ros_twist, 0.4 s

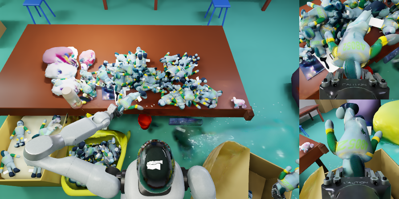R -51 -777 496, 64 -53 -56, -74 -62 -27, 49. L 526 217 521, 63 -26 -74, -57 -80 -20, 45. Camera -81 33 1673, 51 -3 -86, -4 -100 1

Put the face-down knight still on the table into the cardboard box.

right_twist: {linear: {x: -0.040, y: -0.003, z: 0.010}, angular: {x: -0.02, y: 0.03, z: -0.06}}
right_gripper: {position: 0.007}
left_twist: {linear: {x: 0.000, y: 0.000, z: 0.000}, angular: {x: 0.00, y: 0.00, z: 0.00}}
left_gripper: {position: 0.000}
